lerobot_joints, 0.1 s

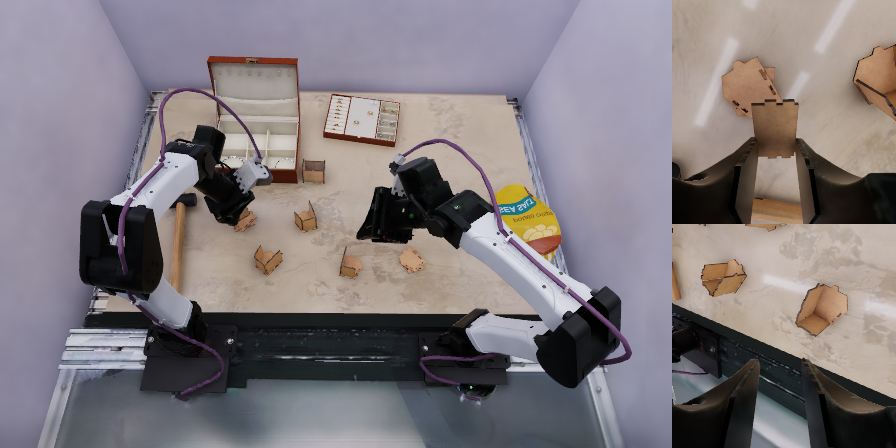R joints 37 67 57 -42 -13 40, 198 -78 180, 34 55 -76, 12 -83 -54, 34. L joints -8 91 63 -52 19 51, 286 238 80, 12 -35 -93, -87 -49 7, 30. Camera -193 -7 960, 47 0 -88, 3 -100 2
{"right_j1.pos": 36.9, "right_j2.pos": 66.8, "right_j3.pos": 57.0, "right_j4.pos": -41.8, "right_j5.pos": -13.3, "right_j6.pos": 40.1, "right_grip.pos": 39, "left_j1.pos": -7.7, "left_j2.pos": 90.8, "left_j3.pos": 63.2, "left_j4.pos": -51.8, "left_j5.pos": 19.2, "left_j6.pos": 50.9, "left_grip.pos": 34}

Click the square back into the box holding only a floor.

{"right_j1.pos": 41.7, "right_j2.pos": 79.4, "right_j3.pos": 73.9, "right_j4.pos": -43.1, "right_j5.pos": -9.9, "right_j6.pos": 43.6, "right_grip.pos": 38, "left_j1.pos": -14.4, "left_j2.pos": 84.3, "left_j3.pos": 63.1, "left_j4.pos": -50.4, "left_j5.pos": 38.9, "left_j6.pos": 58.5, "left_grip.pos": 0}
